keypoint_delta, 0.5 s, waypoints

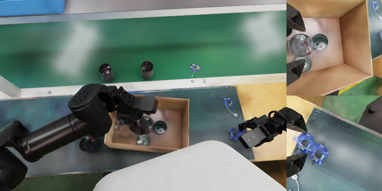R 439 827 149, 1 100 -1, -48 2 88, 48. L 15 765 191, 47 88 -12, -23 -1 -97, 65. Camera 861, 0 93 38, 100 0 0

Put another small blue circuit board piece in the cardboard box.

R445433503524501534478500471 L500411502493503503498502493
